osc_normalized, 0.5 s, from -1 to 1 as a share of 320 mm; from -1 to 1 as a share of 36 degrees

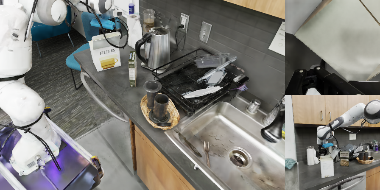R 648 151 245, 1 0 -100, -24 97 0, 88. Camera -109 -656 851, 57 43 -70, 59 -80 0

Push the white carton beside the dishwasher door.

[-0.020, 0.010, 0.247, 0.000, 0.000, 0.000, -0.97]
